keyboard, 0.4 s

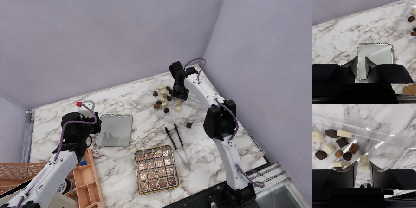R 131 716 478, 10 94 31, 95 0 -32, 37. L -300 659 308, 1 53 85, 100 0 -1, 26. Camera 756, 0 85 52, 100 1 0

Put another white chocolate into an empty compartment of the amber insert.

R> f5 x1
